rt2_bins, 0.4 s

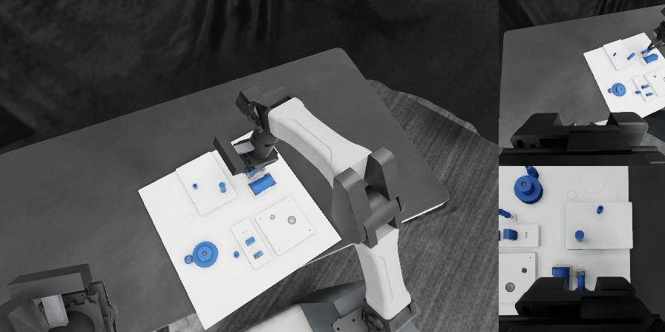R 438 -168 42, -3 35 -93, 100 10 0, 11. L 239 236 173, 55 -15 -83, -26 -97 0, 30. Camera 147 0 762, 38 -18 -91, -43 -90 0

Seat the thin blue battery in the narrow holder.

0 128 128 128 128 128 128 255 128 128 128 128 128 128 146
